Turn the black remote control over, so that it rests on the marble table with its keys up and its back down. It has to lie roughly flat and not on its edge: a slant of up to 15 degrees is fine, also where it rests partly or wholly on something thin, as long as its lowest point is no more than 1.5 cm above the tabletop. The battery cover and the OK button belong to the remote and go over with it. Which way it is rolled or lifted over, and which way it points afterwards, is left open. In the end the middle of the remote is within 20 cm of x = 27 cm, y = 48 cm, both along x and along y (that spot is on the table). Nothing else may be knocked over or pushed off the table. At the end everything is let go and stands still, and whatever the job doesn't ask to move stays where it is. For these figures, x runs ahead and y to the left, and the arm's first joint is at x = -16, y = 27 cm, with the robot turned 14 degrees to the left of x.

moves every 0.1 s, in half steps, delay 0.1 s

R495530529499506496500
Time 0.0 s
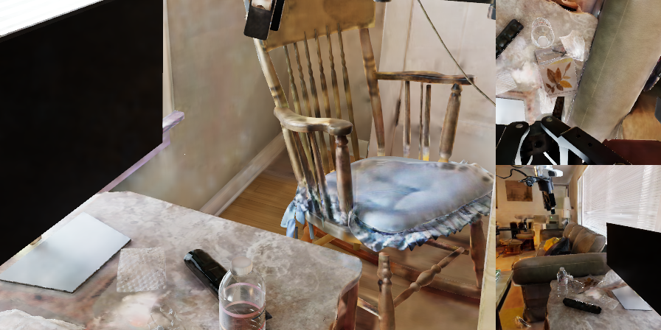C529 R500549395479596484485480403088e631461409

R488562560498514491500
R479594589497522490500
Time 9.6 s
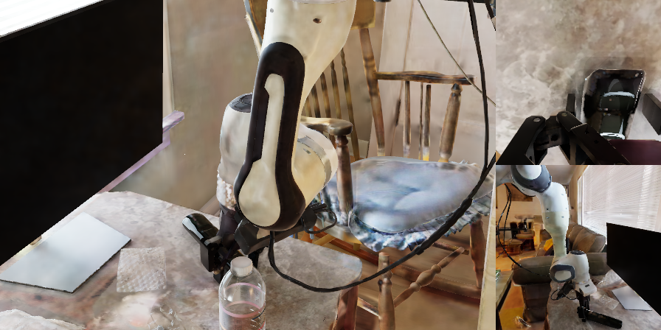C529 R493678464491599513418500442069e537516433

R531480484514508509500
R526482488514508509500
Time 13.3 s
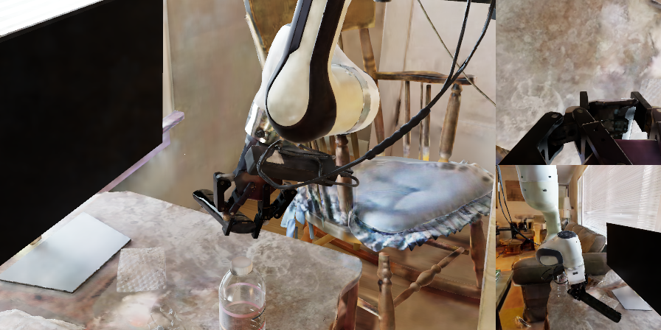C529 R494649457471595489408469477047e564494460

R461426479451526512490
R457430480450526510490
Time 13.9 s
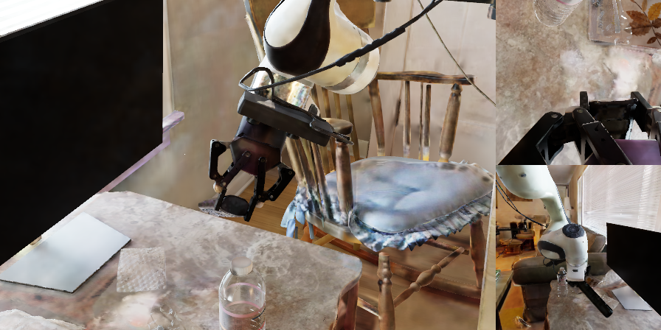C529 R490634449463584460408462506047e586495475

R428442492442526509490
R426444496440524508490
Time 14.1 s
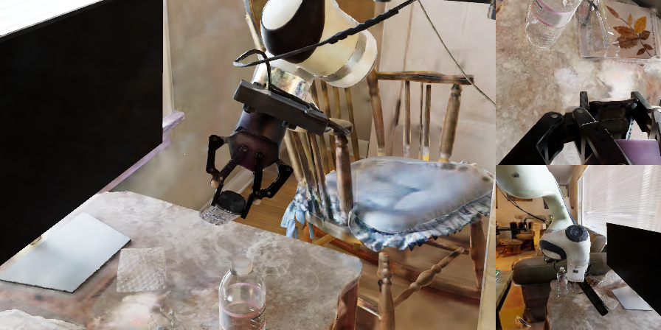C529 R488631446461578451408464515047e590497479

R426446498440524508490
R427450503439522506490
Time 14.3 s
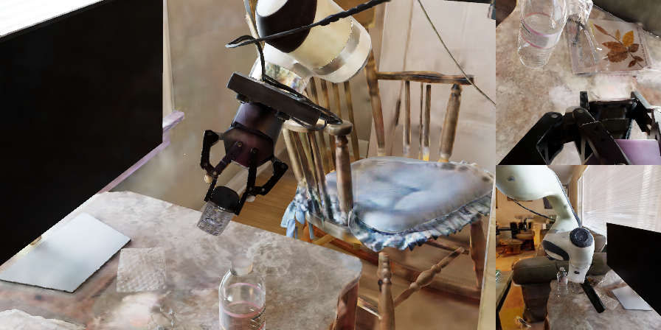C529 R487629445460573445409466522047e592500481

R428452507439520506490
R430458510436518506490
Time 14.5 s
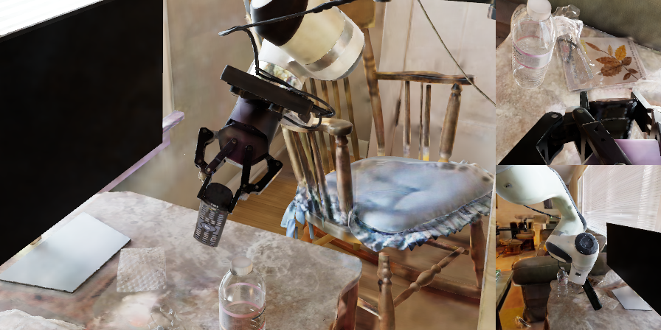C529 R484626442458563435409471531047e595505485

R432462514436516506490
R436468518436516506490
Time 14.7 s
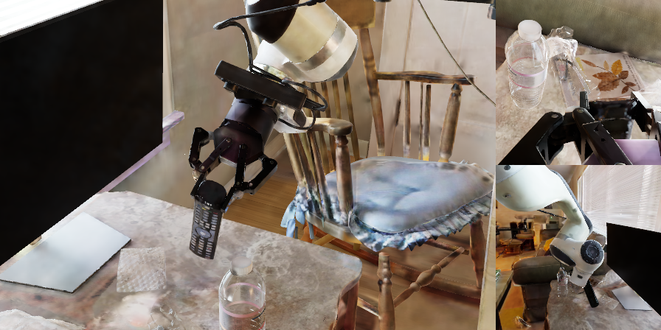C529 R481624440457554428410476536047e596510487

R440476523437514503490
R445488530437510503490
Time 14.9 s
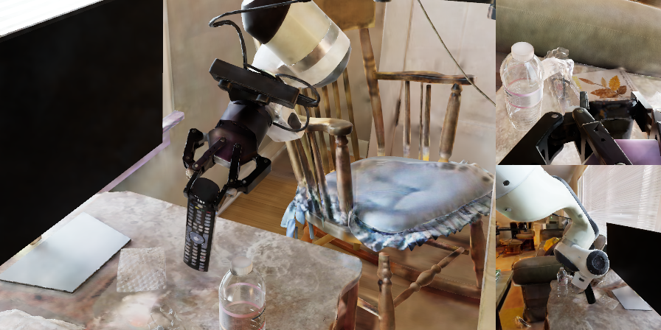C529 R479622439456543422410481540047e597516490

R451498535437508503490
R455510539440506503490
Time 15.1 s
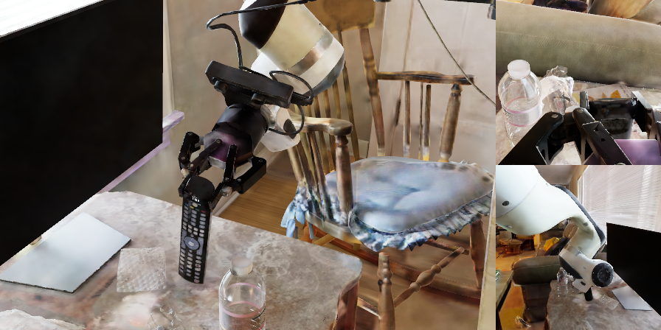C529 R478621438456532416410488542047e597523492

R459522541442504504490
R464528542448502504490
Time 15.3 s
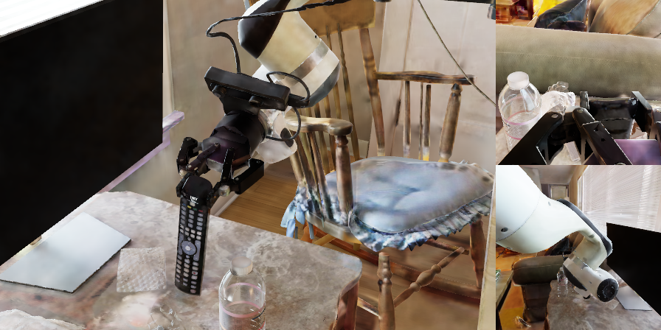C529 R477621439456523413410492543047e597529493

R467532543454502505490
R476532554464502505490
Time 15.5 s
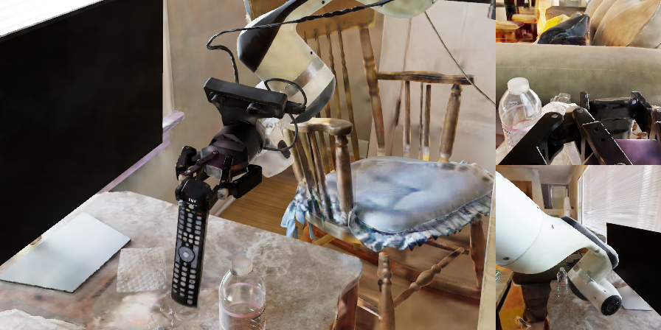C529 R477623440457512411410496543047e596536493

R484530565472504503490
R497530582481504502490e480550493
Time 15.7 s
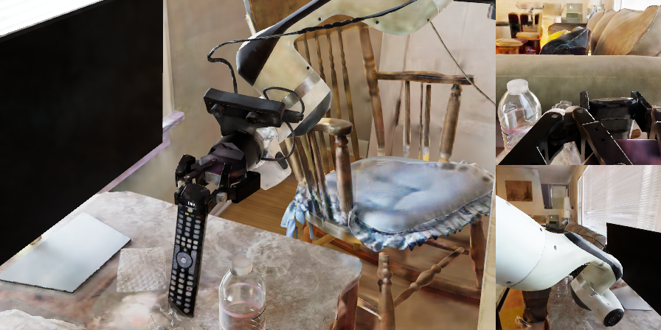C529 R476625441458504410409498542047e595543493

R508528597490504500490e482530493
R517532608
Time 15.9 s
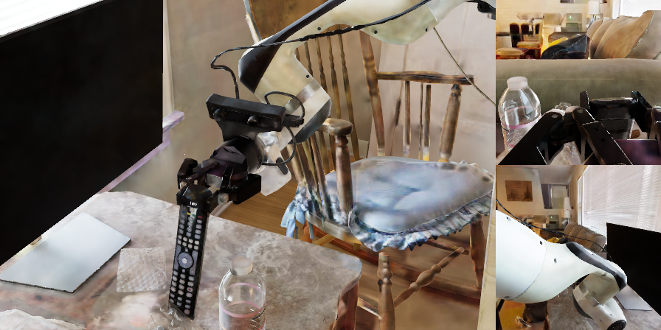C529 R478627446457499410410500543047e594546493

R522538611502504499490
R527550612508504497490
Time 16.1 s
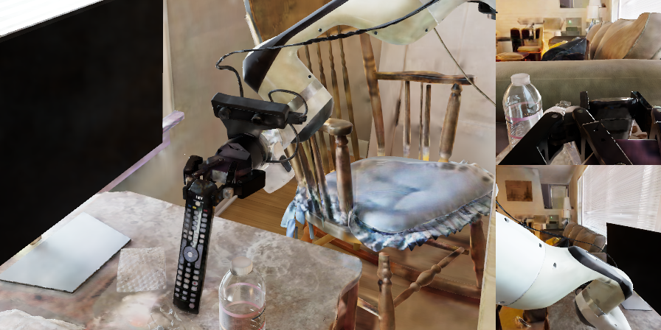C529 R480627452457498410410500543047e594547493

R532560611512504493490e481508495
R525556589512502493490e478504494
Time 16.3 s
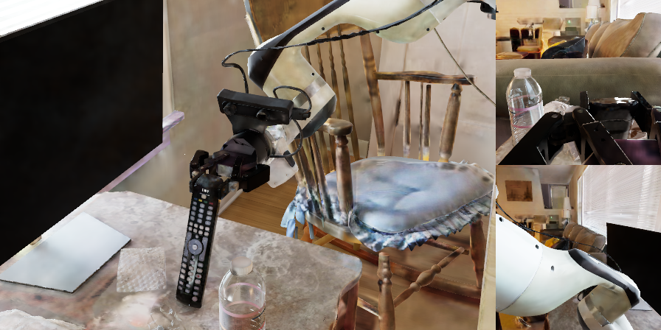C529 R481628456457498410410500543047e595547493

R525566586518502491490
R527572585524500489490
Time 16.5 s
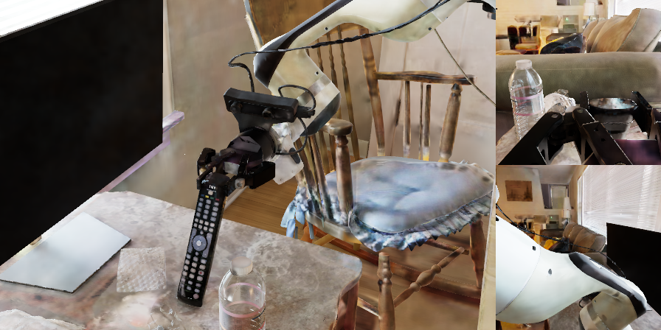C529 R483631462456500410410501544047e594547493

R524566572523500490490
R527578572530498490490
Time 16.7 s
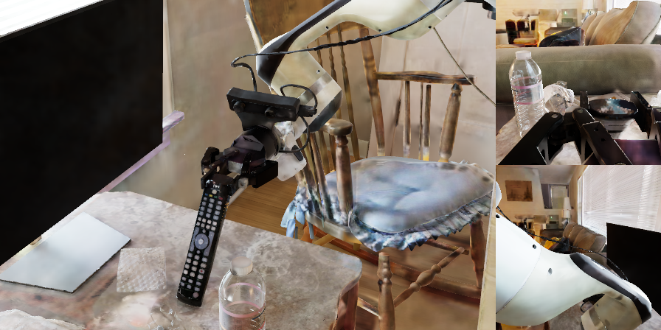C529 R485633467455503411411501545047e594547493

R532590571536498488490e468490491
R528586564534496489490e468490491
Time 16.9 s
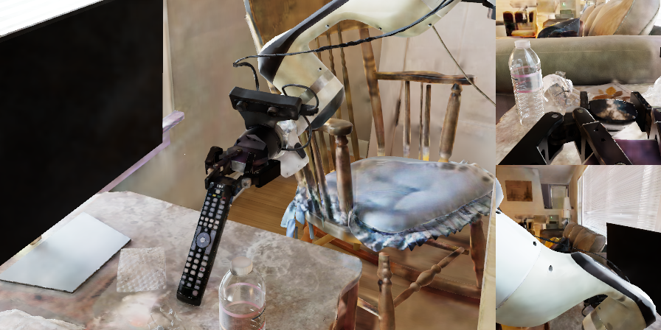C529 R487637471455509411411501545046e593546493

R527600562540498487490
R523608560544500489490
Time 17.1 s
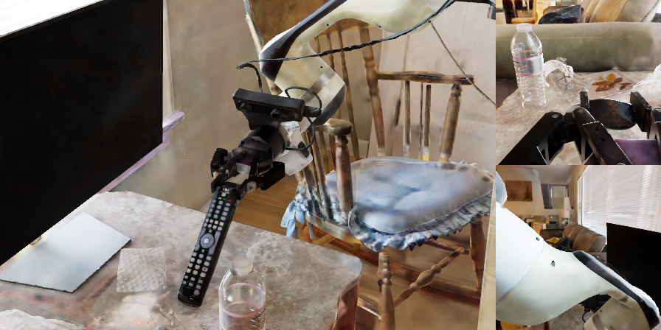C529 R488640474456514411411500545046e592545492

R520598553540500490490
R522604549541500491490
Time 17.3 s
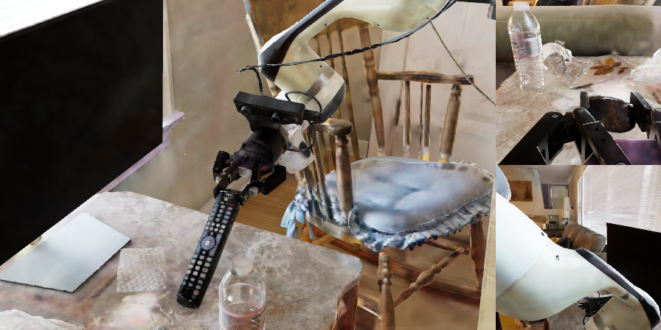C529 R489647477456524413411498545046e590544492

R521606547540500493490
R520604543540500493490
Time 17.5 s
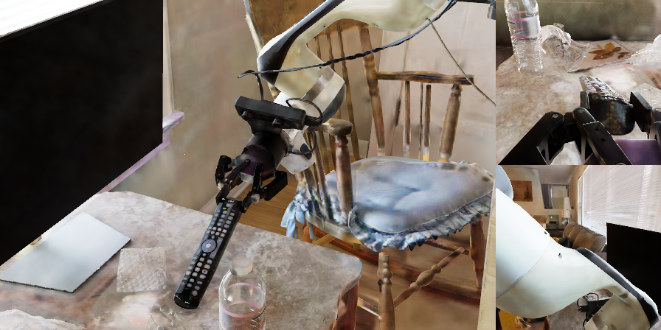C529 R490651478456529415411496545046e589544492

R517598535535500493490
R515588529528500494490
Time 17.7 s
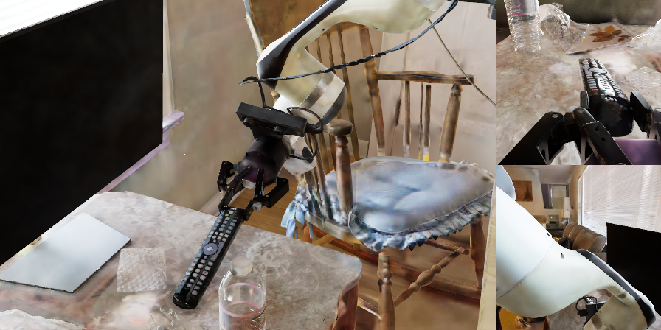C529 R491658481456537418411494545046e588544491

R513576523524500495490
R513570523519500495490e481516492
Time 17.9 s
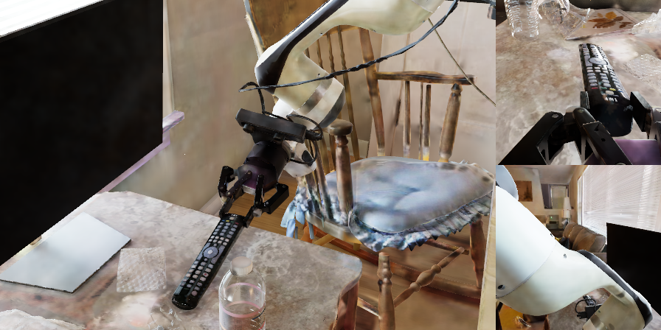C529 R491660481457540419411493544046e587544491

R513564520518500497490
R510560520515502496490
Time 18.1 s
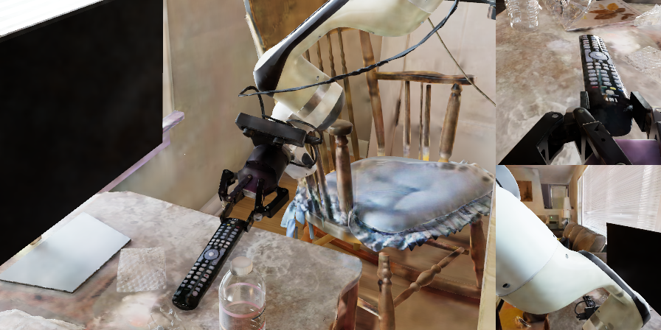C529 R492664481458544421410492543046e586545491

R507554522513502498490
R506552521512504499490
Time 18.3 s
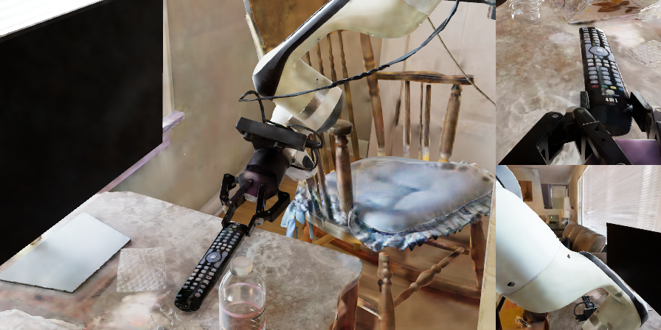C529 R492665481458545421410492543046e585545490

R504552522512504499490
R504550522510504500490
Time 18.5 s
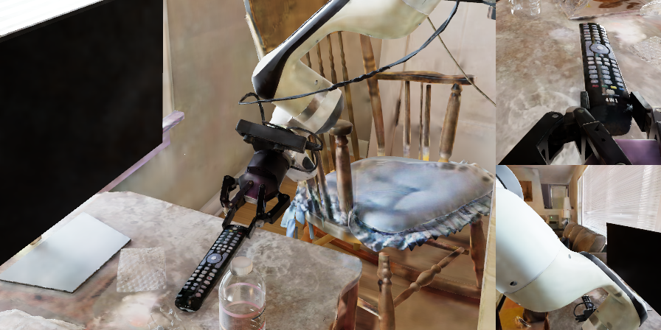C529 R492667482459546422410491543046e585545490

R504544522509504498490
R503540520507504500490
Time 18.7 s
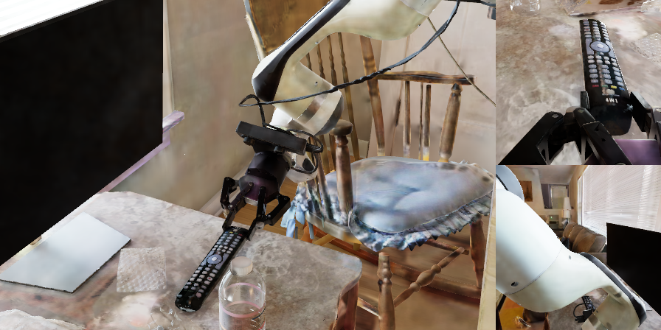C529 R492668482459547422410491543046e585545490

R503538520507504500490
R503536520507504500490
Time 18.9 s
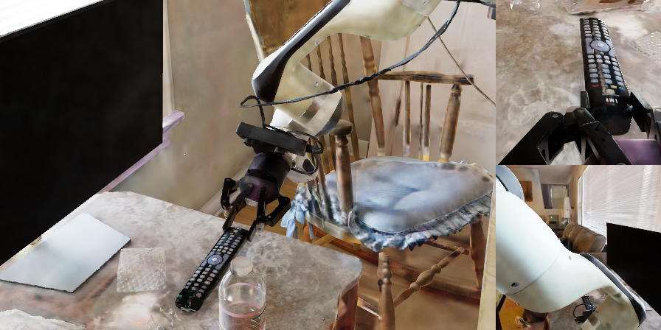C529 R492668482459547422410491543046e585545490

R503536520507504500490
R502532519506504501490
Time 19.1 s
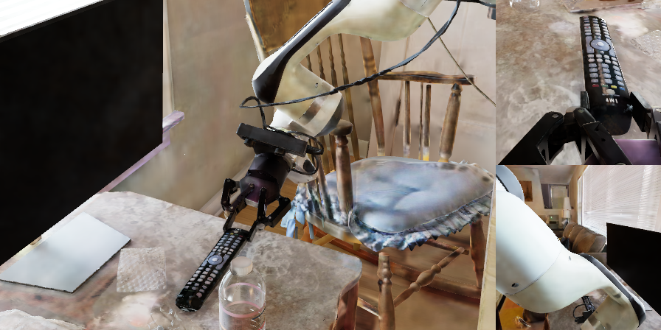C529 R493670482458549423410491543046e585546490

R499524516
R497514512
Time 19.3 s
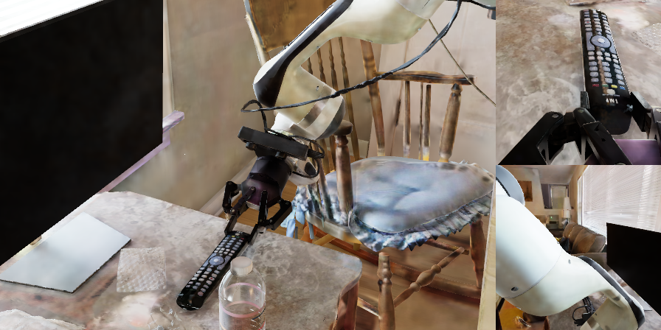C529 R493671483458549424410490543046e585546490

R496508508
R498508507
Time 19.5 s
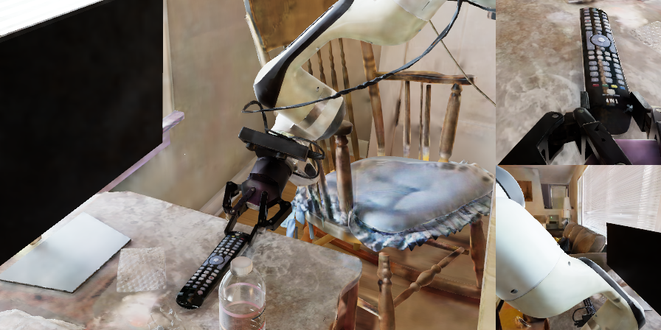C529 R493672484457549424411490544046e585547490

R500508503
R500508503
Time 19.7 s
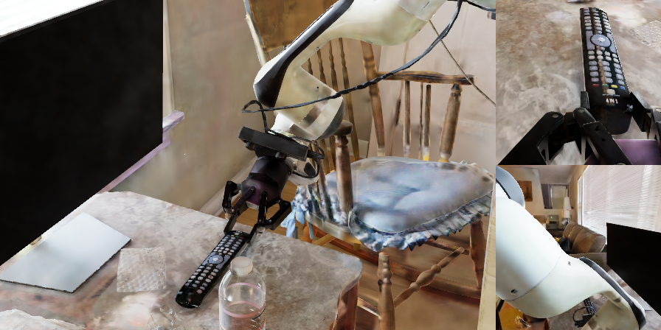C529 R493672484457549424411490544046e585547490

R500508500
R500508500
R500508500
R500508500
R500508500
R500508500
R500508500
R500506500500500500540
R500506500500500500540
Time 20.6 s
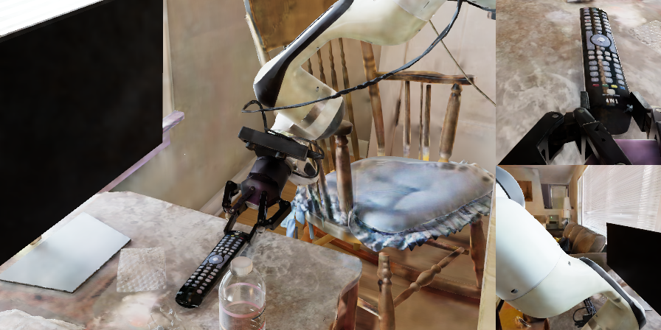C529 R493672484457549424411490544046e584547490

R501504502500500500540
R502498499499500498535
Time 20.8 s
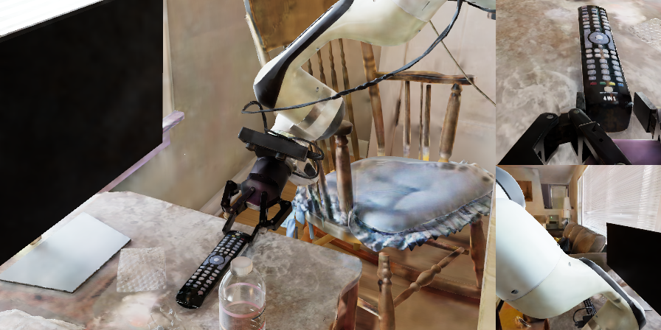C529 R493673485457550425411490544062e584548490

R506458508497498500526
R509420518497498500517
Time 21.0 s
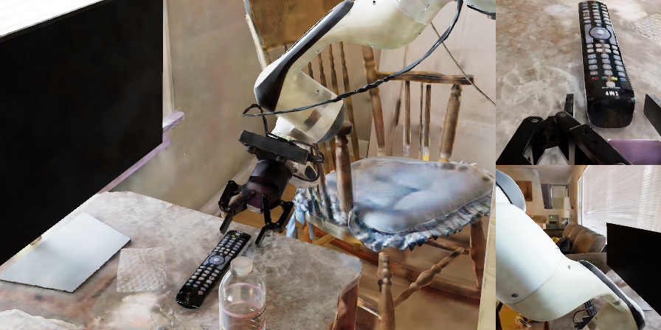C529 R493674485457550425411490545076e584548490

R518380534497498500507
R528344544
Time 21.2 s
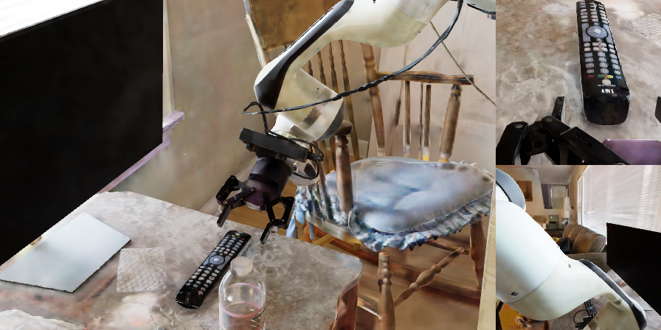C529 R492671488456551426411488544089e585546490

R532360526493498498500
R532392503492498496500e526408505
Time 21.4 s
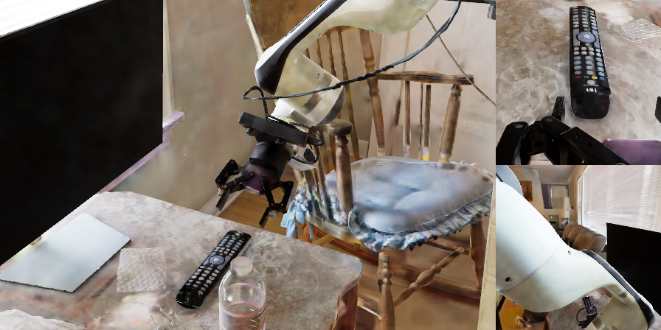C529 R493663494456552427411486544089e586541491

R527428479489498496500
R522452466489498496500
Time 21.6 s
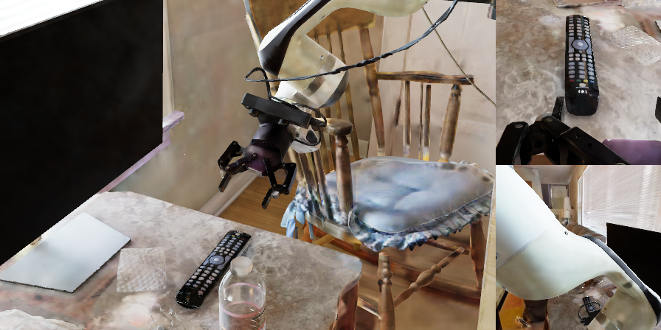C529 R493658496456552427411486544089e587538491

R522464466489498496500
R521464471489498496500
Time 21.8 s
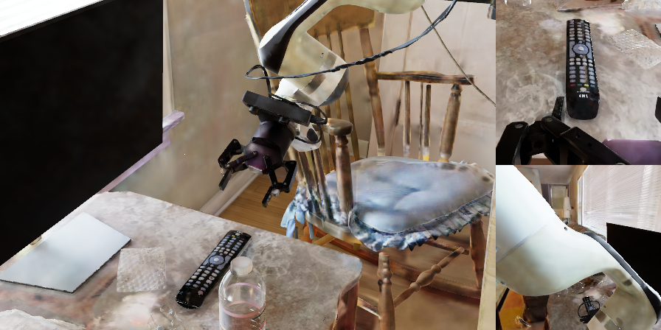C529 R494658494456552427411487544089e587536491

R519466478492498496500
R518472484495498496500
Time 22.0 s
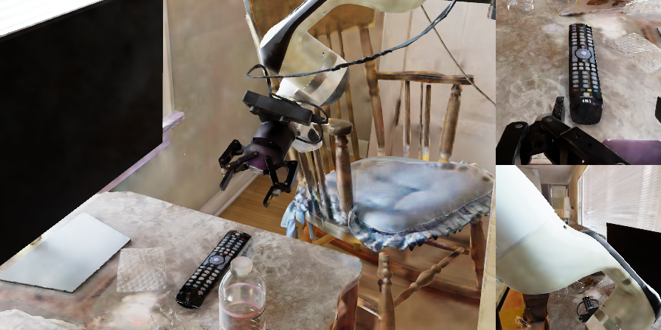C529 R495656493456550425411488544089e588535491

R513482488
R507492490
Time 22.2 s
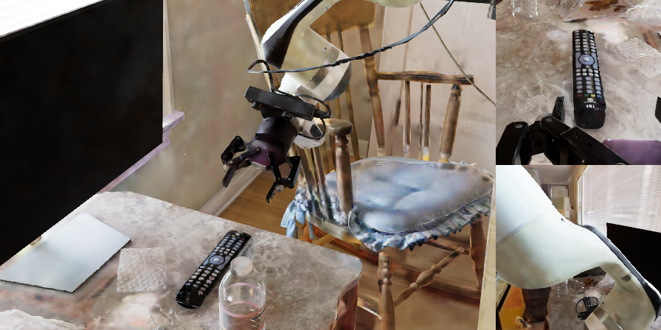C529 R496654493457550425411489544089e588533491

R500502493
R498506497
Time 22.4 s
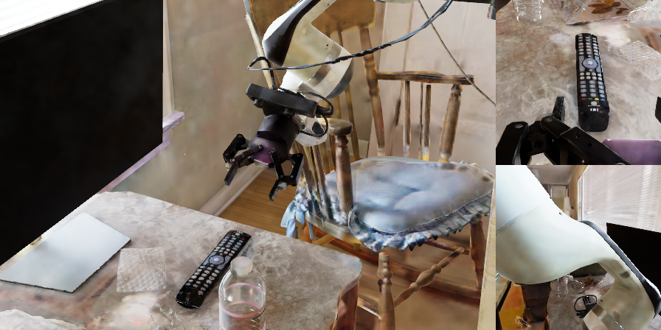C529 R497653492458550424411490543089e589532491

R496508501
R494506505
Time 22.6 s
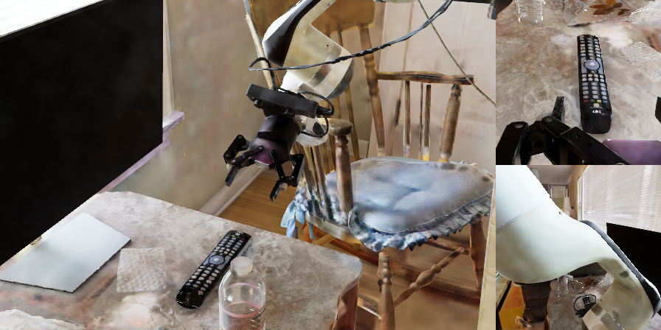C529 R497653491458550424410490543089e589531491

R494506505
R494506505
R494506505
R494506505
R494506505
R494506505
R494506505
R494506502
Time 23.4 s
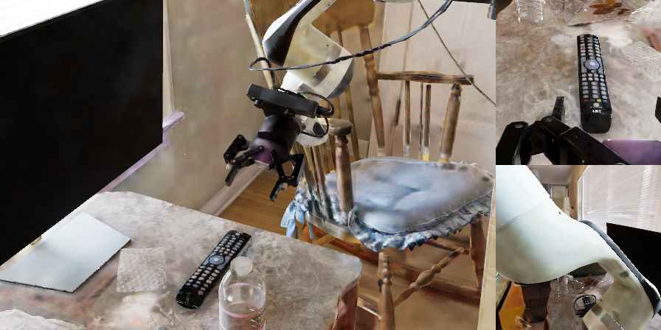C529 R497653491458550424410490543089e589532491

R494506502
R494504499
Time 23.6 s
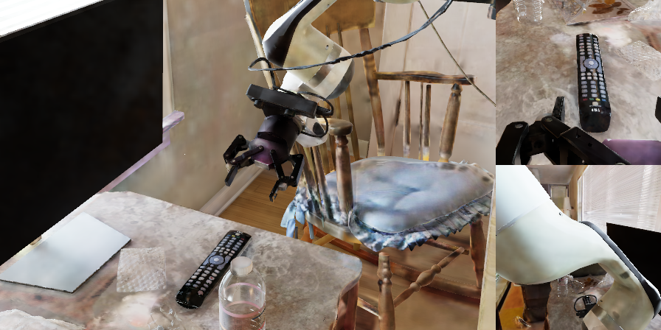C529 R497653492458550424411490544089e589532491

R497502500
hold
